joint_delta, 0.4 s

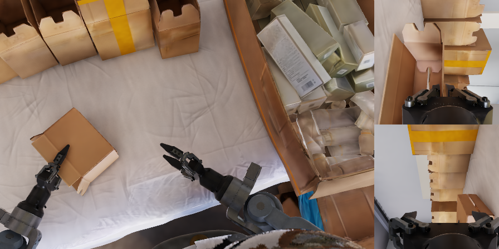R joints -75 65 -7 97 97 -8 -22, 364 66 165, 67 75 0, -1 0 -100, 103. L joints 71 -41 -2 -65 -119 23 51, 434 323 85, 83 -55 -7, 6 -4 100, 13. Camera 103 46 1071, 33 -6 -94, -17 -99 0

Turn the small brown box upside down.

L501500500498500499499487
